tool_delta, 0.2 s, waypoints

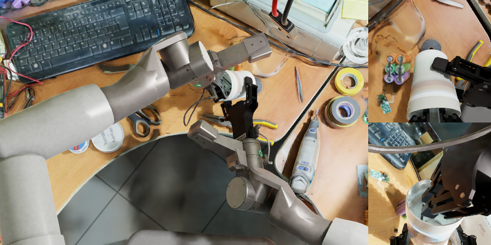R 123 1181 391, -6 24 97, 60 -77 23, 64. L 81 1153 388, 32 94 13, 36 0 -93, 12. Camera 1264, 0 97 26, 100 0 0

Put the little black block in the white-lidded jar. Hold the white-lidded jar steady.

R500500500500500500459 L499500498500500500499
